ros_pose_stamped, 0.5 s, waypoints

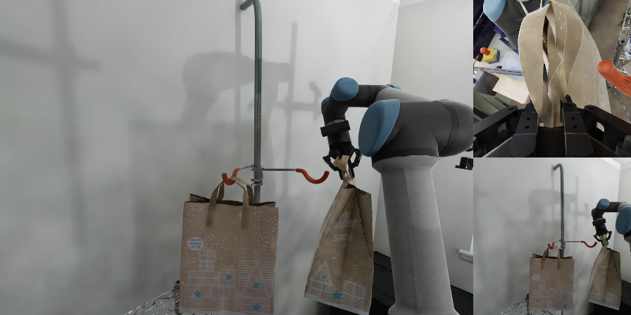R 433 -273 386, -46 39 -80, 87 39 -31, 16. Camera 44 609 596, 71 -68 -17, -69 -72 1
pose: {position: {x: 0.4330, y: -0.2729, z: 0.3864}, orientation: {x: -0.553, y: -0.769, z: -0.027, w: 0.318}}
gripper: {position: 0.0165}

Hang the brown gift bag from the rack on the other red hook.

pose: {position: {x: 0.4508, y: -0.2761, z: 0.3714}, orientation: {x: -0.553, y: -0.769, z: -0.026, w: 0.318}}
gripper: {position: 0.0004}
